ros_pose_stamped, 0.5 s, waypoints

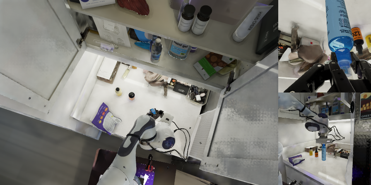R 494 -50 213, 58 27 -77, -40 91 1, 27. Camera 224 -11 1433, 29 6 -95, 19 -98 0
pose: {position: {x: 0.4935, y: -0.0495, z: 0.2130}, orientation: {x: -0.193, y: 0.920, z: 0.074, w: 0.333}}
gripper: {position: 0.0270}

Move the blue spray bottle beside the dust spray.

pose: {position: {x: 0.5535, y: -0.0098, z: 0.2131}, orientation: {x: -0.197, y: 0.919, z: 0.069, w: 0.335}}
gripper: {position: 0.0000}
